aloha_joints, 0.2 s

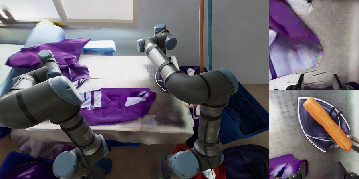R joints -72 -121 -69 -94 84 30, 656 -252 193, -20 -17 -97, -18 -96 21, 55. L joints -58 -104 -106 -62 95 213, 508 481 124, -7 6 -100, 2 100 5, 52. Camera -82 -28 992, 56 -2 -83, -1 -100 2
[-1.005, -1.811, -1.856, -1.076, 1.651, 3.720, 0.60, -1.264, -2.110, -1.207, -1.642, 1.469, 0.516, 0.63]

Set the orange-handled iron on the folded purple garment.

[-0.926, -1.779, -1.933, -1.001, 1.566, 4.039, 0.63, -1.361, -2.031, -1.364, -1.375, 1.512, -0.089, 0.69]
